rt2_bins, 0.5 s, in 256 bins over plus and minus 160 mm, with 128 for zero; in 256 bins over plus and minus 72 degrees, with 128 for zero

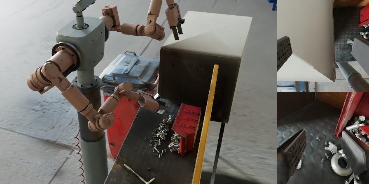R 475 88 91, 71 49 -50, 60 -79 7, 49. L 459 387 430, 31 -1 -95, 0 -100 1, 82. Camera 864 -1478 1296, -28 78 -56, 94 34 0

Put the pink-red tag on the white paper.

0 175 86 119 147 113 90 109 128 128 128 128 128 128 0
